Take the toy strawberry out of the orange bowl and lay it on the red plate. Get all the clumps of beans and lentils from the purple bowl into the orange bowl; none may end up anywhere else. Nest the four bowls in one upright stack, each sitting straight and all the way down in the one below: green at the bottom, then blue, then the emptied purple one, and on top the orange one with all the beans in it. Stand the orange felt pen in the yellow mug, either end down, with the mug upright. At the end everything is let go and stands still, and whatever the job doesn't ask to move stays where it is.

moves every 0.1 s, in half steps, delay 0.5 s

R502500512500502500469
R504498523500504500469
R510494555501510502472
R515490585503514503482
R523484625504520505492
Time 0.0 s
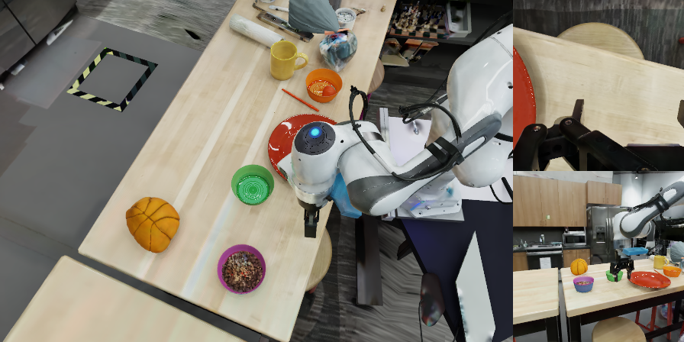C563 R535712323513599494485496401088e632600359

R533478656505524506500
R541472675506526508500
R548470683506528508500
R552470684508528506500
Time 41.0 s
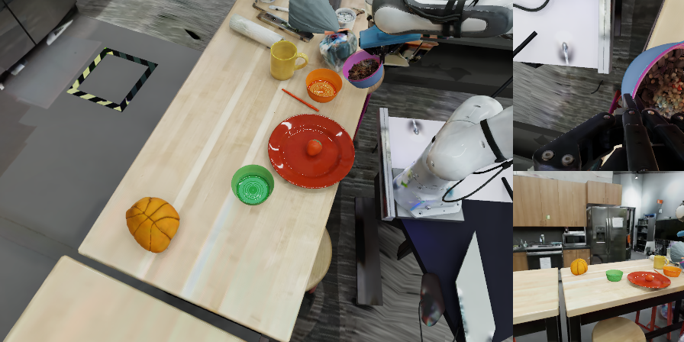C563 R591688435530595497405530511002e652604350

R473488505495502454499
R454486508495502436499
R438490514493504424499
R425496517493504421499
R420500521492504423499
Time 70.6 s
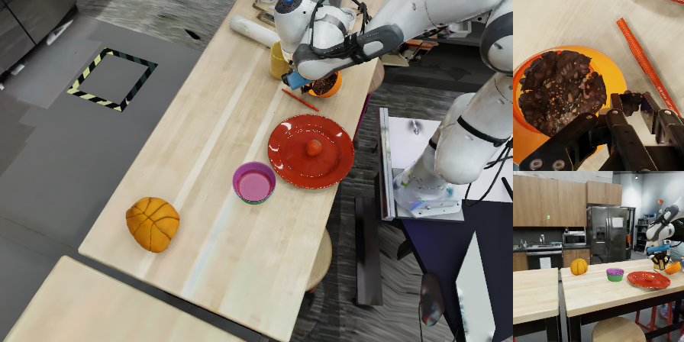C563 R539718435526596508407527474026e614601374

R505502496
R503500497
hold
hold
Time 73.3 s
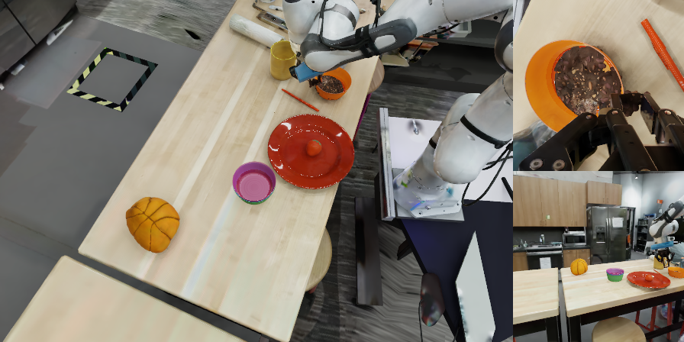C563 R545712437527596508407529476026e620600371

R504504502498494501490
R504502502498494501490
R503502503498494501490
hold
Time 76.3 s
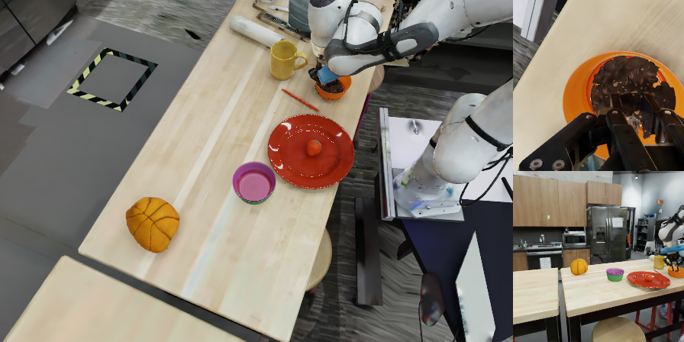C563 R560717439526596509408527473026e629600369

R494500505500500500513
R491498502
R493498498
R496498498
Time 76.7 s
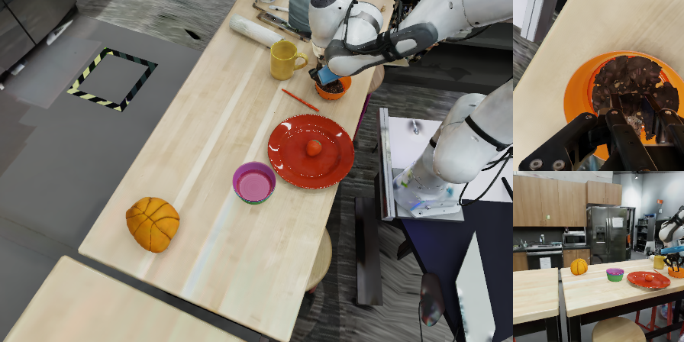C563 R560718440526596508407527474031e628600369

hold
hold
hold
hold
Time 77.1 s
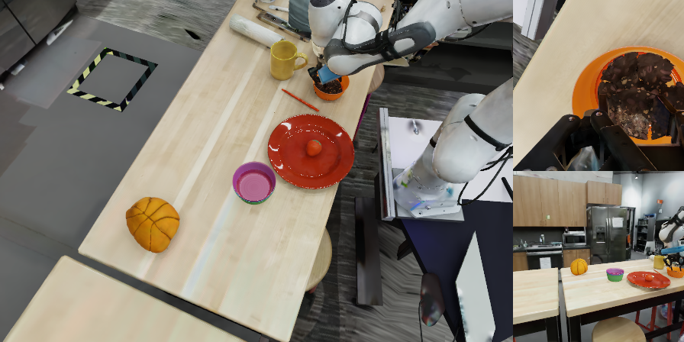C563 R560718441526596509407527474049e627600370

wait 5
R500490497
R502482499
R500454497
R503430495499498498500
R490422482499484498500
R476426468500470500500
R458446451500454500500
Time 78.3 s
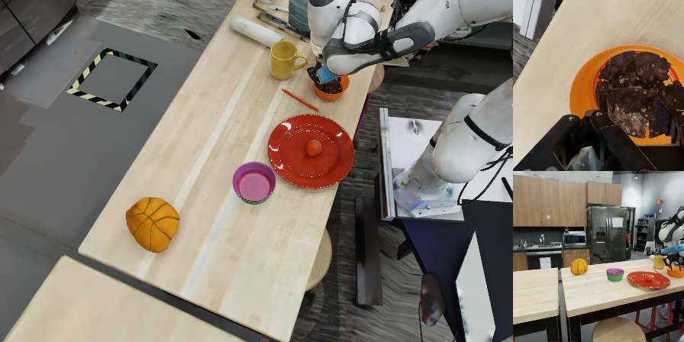C563 R560718441526596509407527474049e627600369

R445466439499444498500
R448478439497444497500
R455486447497448497500
R472490464499460498473
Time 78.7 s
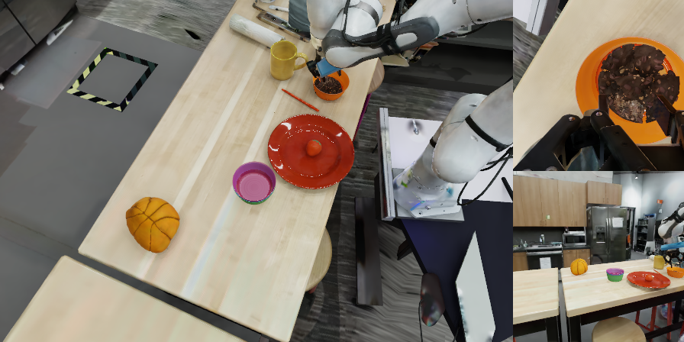C563 R558711442526596510408527471049e629599368

R481490477500470500473
R491492489500480500476
R496492495501488502486
R499492498501492502500
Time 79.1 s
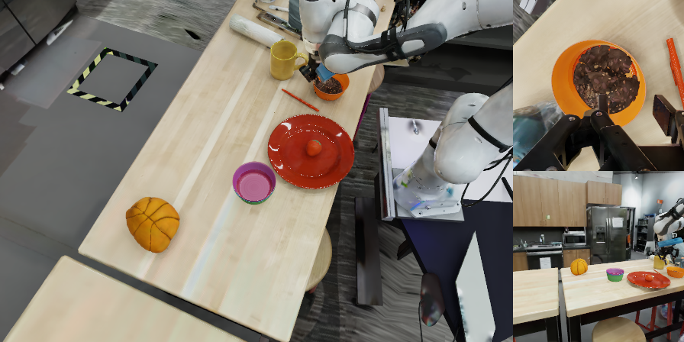C563 R549706434522596515418527450049e631599366

R500492500503494500500
R500494500503494500500
R502494499503494500500
R502494499503494500500
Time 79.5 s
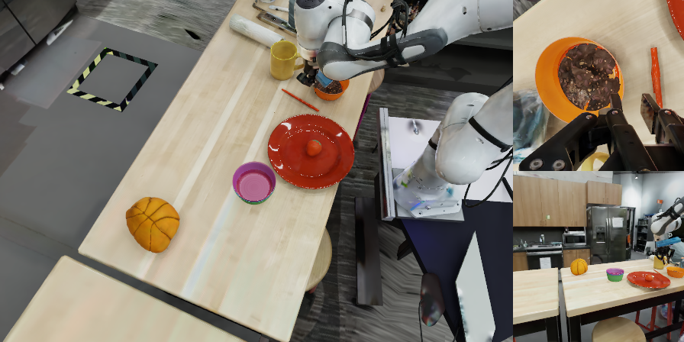C563 R546705430521596517425527439024e631599365

R503496500
R504498502
R507502502
R507504502
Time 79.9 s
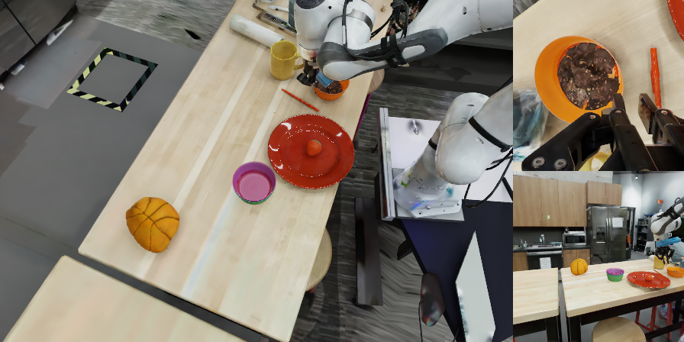C563 R545705430521596517426527438021e631599365

R506504500
hold
hold
hold
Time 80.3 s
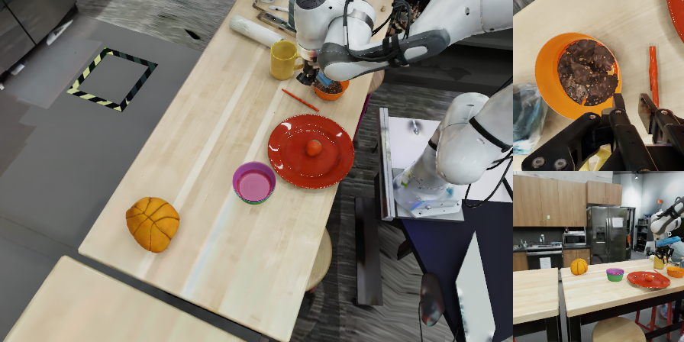C563 R545704430520596518427527437021e632599365

hold
hold
R500512503
R502526506
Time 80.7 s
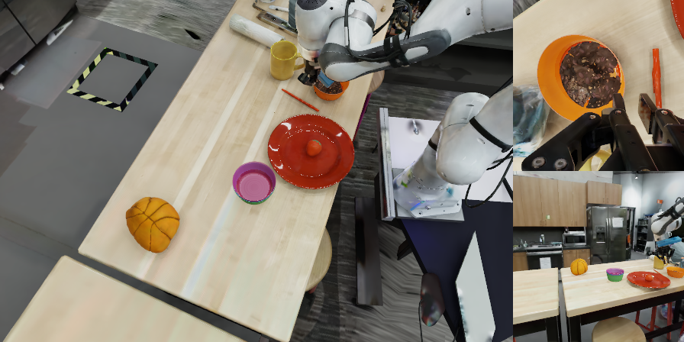C563 R546705430521596518428528437021e632599365

R509550511
R513570515
R512570514
R509562513
R503542513
R500524513
R498512513
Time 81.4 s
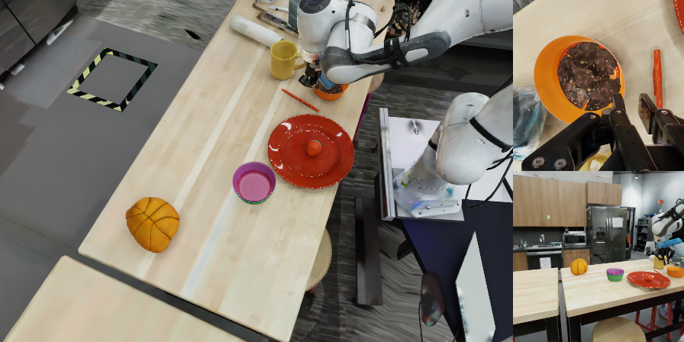C563 R547708430520596519428527436021e632599366

R498506513
R499506511
R499506511
R498506510
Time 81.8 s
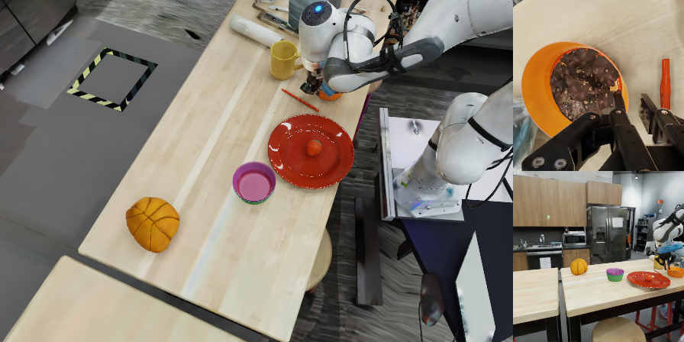C563 R548716431520596518429527435021e630599367

R497504508
R495502504
R494500502
R494498500
R497498500
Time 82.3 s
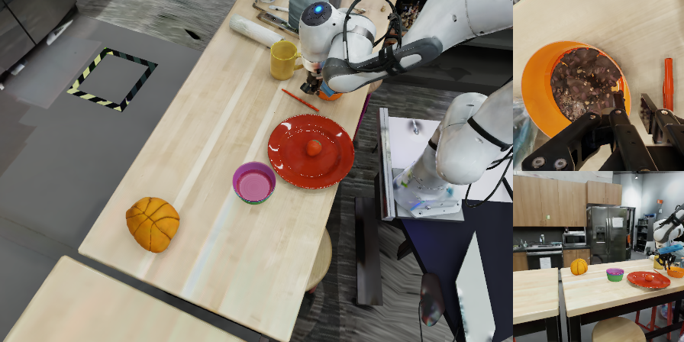C563 R549716432520596518428527436021e630599367

hold
hold
hold
hold
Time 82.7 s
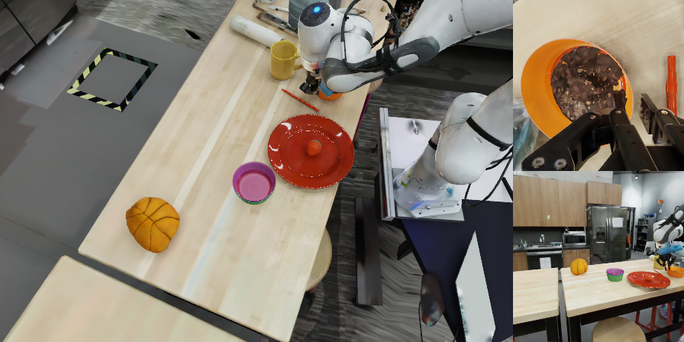C563 R548717432520596518428527437021e628599368

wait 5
R502498499500500500479
R502498499500500500479
R502498499498500501482
R502498499498500501492
hold
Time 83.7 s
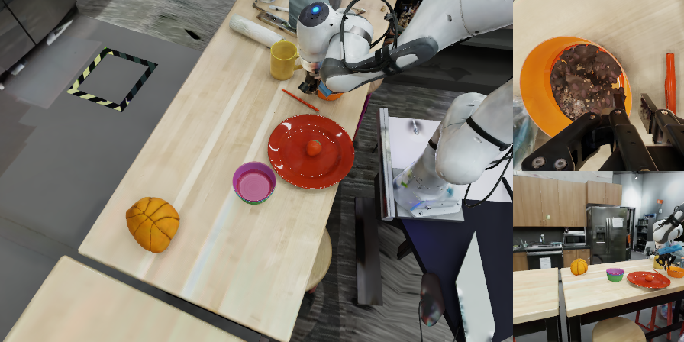C563 R548717432520596519427527437021e628599368

hold
hold
hold
hold
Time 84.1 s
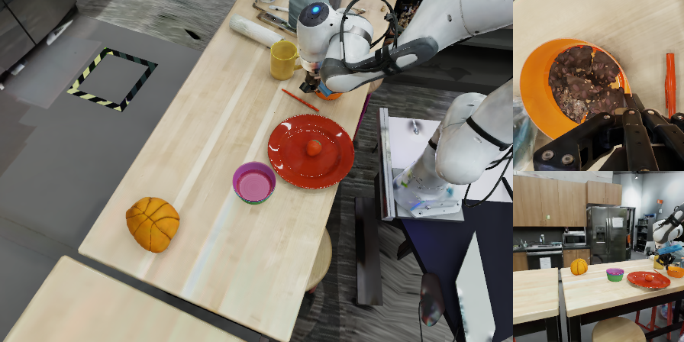C563 R548717432520596519427527437002e628599368

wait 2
R500488497
R500478497
R502448496
R502420496
R499400496
R495390494
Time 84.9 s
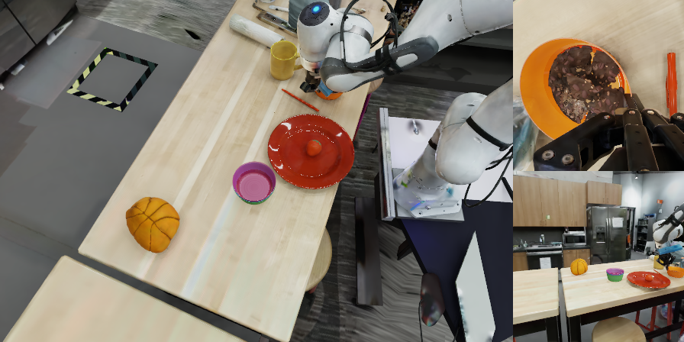C563 R548717433520596519427527437001e628599368

R494410490
R492432488
R491464489
R491486489
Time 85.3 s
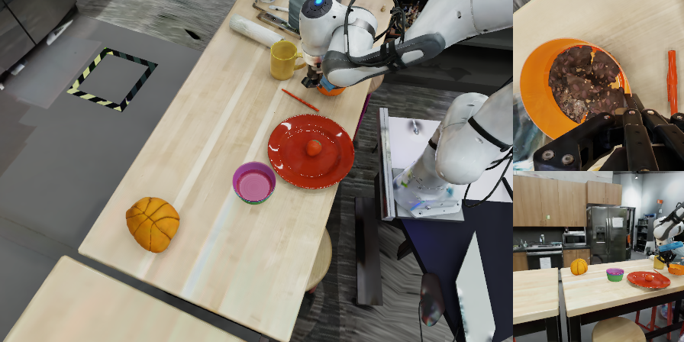C563 R549710433520596519427527438001e632599366

R489498491
R489502491
R489502491
R491502492
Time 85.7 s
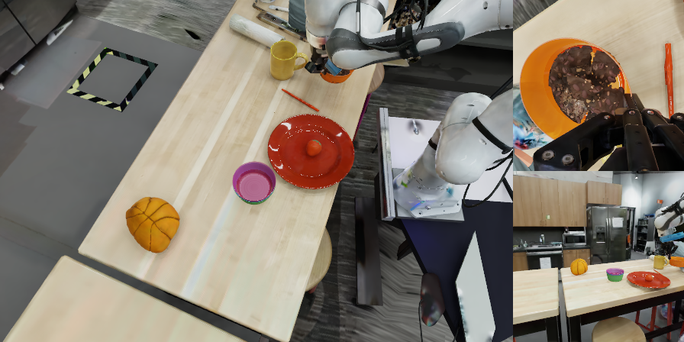C563 R549697433519596519426527438001e637600363

R490500495
R492500499
R493502501
R495502504
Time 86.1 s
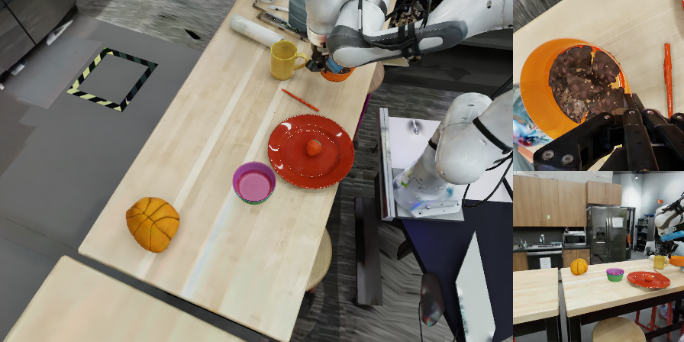C563 R549695433519596519426527438001e638600363

R497502503
hold
hold
hold
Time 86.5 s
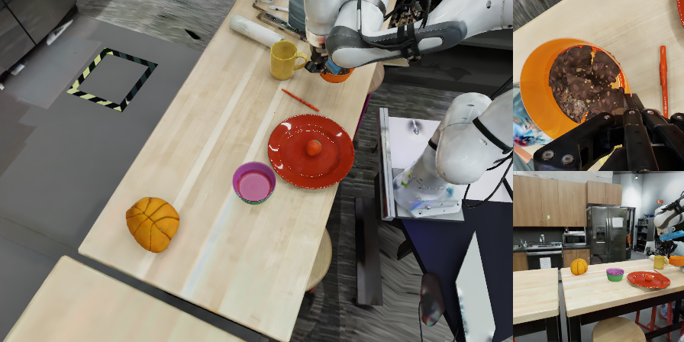C563 R549695432519596518427526437001e638600363

hold
hold
R497498490
R490496482
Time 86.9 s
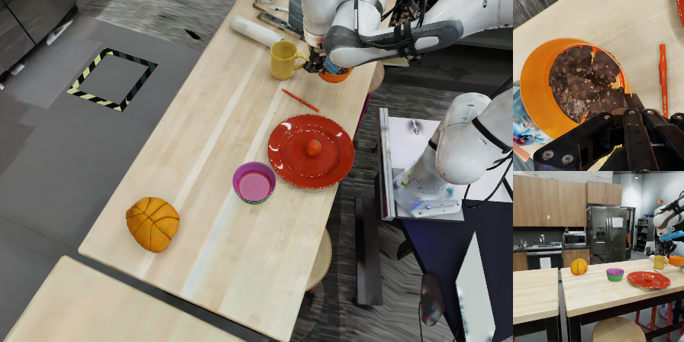C563 R548696432520596518427527437001e636600364

R474492457
R458490436
R438486406
R423484385503504500499
R412486370504506499499
R406490365504506499499
R403494365503508500499
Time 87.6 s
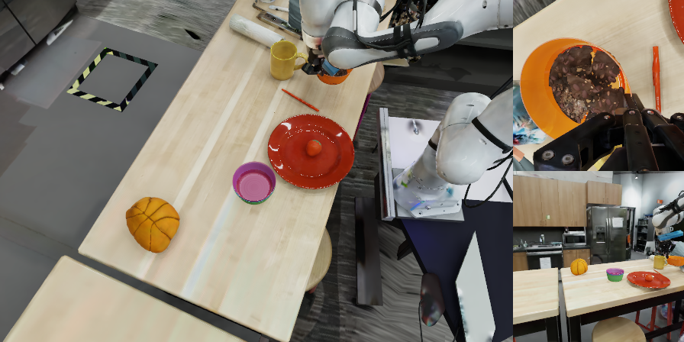C563 R546695429520597517428526435001e636600363

R403498367502508499499
R401500369502508499499
R400502370502508499499
R397506370502508499499
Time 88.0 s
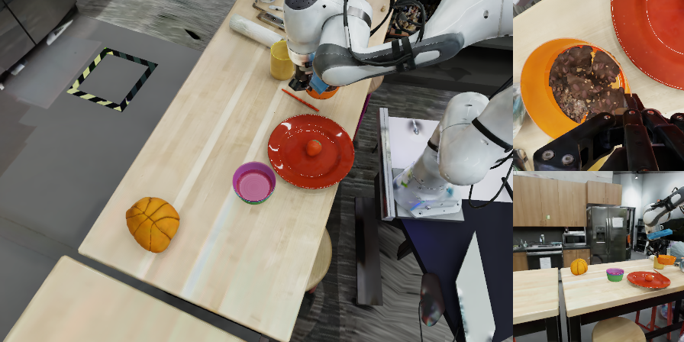C563 R535692411519597518429526434001e633600363

R396508368502508499499
R396510368502508499499
R394514367502508499499
R394516370502508499499
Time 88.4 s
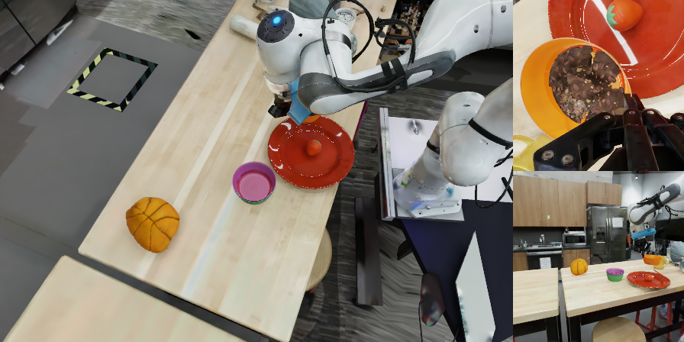C563 R521691389518597518429526434001e625600362

R394518372503508497499
R404520390503508497499
R412520409504508499499
R429516442506508500499
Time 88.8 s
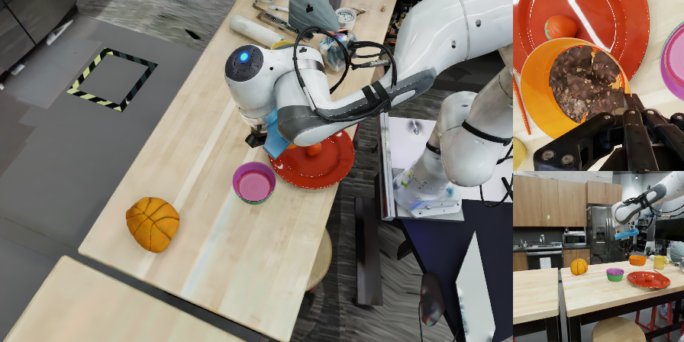C563 R507692367518597518429526434001e612601362

R445510466507508499499
R464504489508508501499
R476500502507506502499
R484498509508506503499
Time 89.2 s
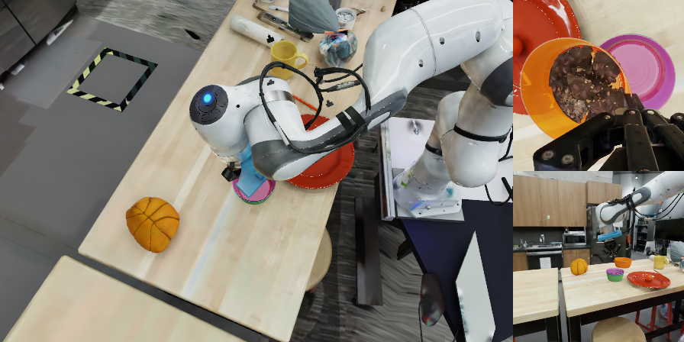C563 R494694346519597516429525434001e597606361

R491498511508506503499
R492498512508506503499
R495500512508504503499
R495502510507504502499
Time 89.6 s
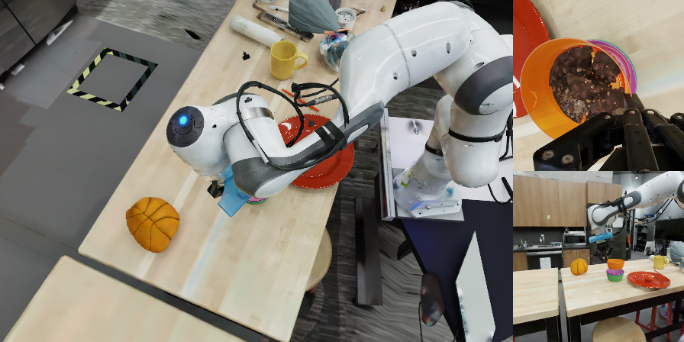C563 R488696339521597516429526435001e588610360

R497502505
hold
hold
hold
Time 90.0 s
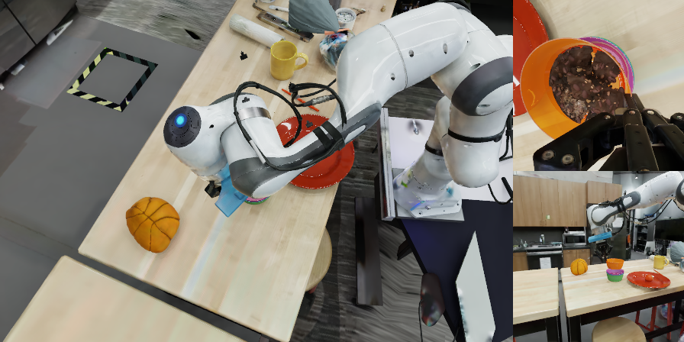C563 R486696339520597517428526436001e587610360

hold
hold
R502510499
R503520500
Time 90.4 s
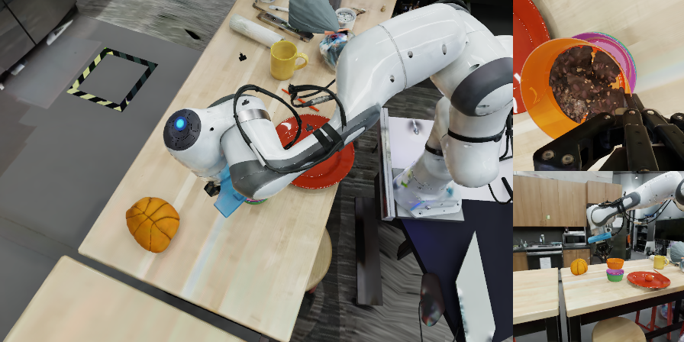C563 R486696340520596519427527437001e587611360

R503544500
R503564500
R500572500
R500572500
R498558501
R500546503
R500528503
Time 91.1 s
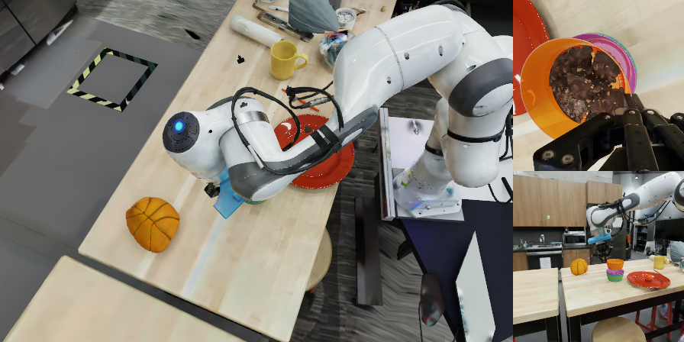C563 R486698340521596519427528438001e586611360

R500516503
R500508503
R498506504
R502504506498500504520
